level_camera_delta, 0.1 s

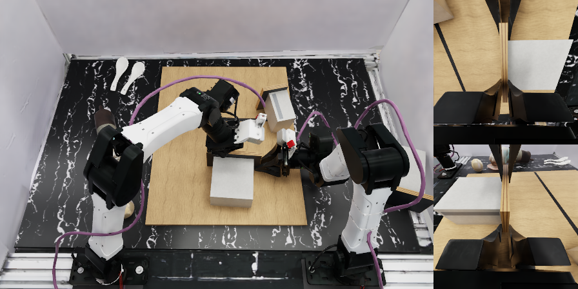R 127 921 484, -99 13 7, 8 0 100, 13. L 25 862 492, 46 89 -4, -7 0 -100, 13. Camera 953, 0 86 51, 100 0 0

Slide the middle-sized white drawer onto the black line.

R500500500500500500496 L502497501501501495487
